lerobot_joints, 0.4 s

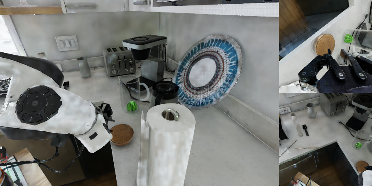R joints 6 -39 -50 -159 17 147 6, 385 -206 122, 58 30 -75, 67 35 66, 34. Camera 145 -569 514, 65 56 -51, 64 -76 -2
{"j1.pos": 6.0, "j2.pos": -39.3, "j3.pos": -50.5, "j4.pos": -158.5, "j5.pos": 17.3, "j6.pos": 147.3, "j7.pos": 6.4, "grip.pos": 39}

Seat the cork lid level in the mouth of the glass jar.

{"j1.pos": 14.2, "j2.pos": -45.7, "j3.pos": -71.3, "j4.pos": -164.0, "j5.pos": 23.8, "j6.pos": 158.4, "j7.pos": -10.8, "grip.pos": 39}
